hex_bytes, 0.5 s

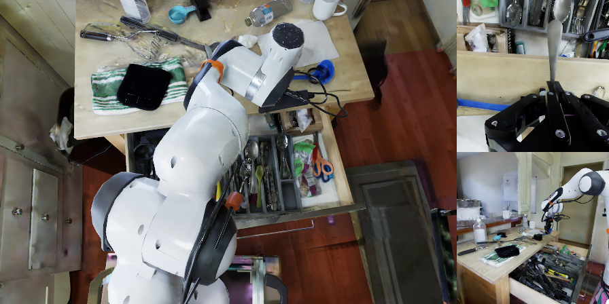R 117 845 461, -2 99 13, -98 0 -20, 6. Camera 933, 0 95 31, 100 0 0

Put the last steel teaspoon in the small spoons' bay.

A4F68581C80977F889FF6
